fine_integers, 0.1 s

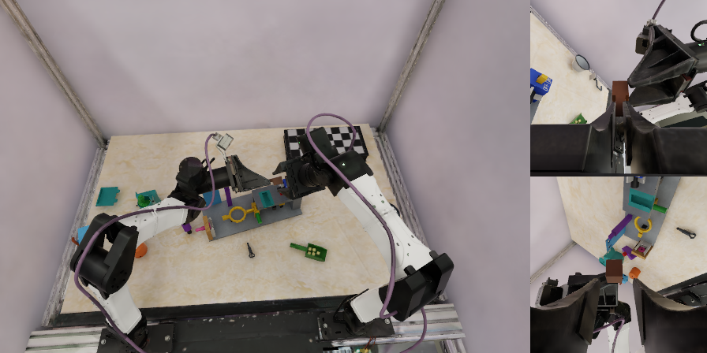R 320 -114 297, 50 28 -82, -80 -20 -56, 44. L 335 -70 282, 17 -98 10, -58 -2 81, 12. Camera -131 -43 983, 56 -3 -83, -6 -100 0
31974,-11371,29735,-20608,15249,-3254,4420,33458,-6967,28245,14700,-3261,6380,1158

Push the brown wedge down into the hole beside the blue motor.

31577,-11770,30415,-20531,15239,-3258,4448,33440,-6940,28026,14746,-3196,6352,0
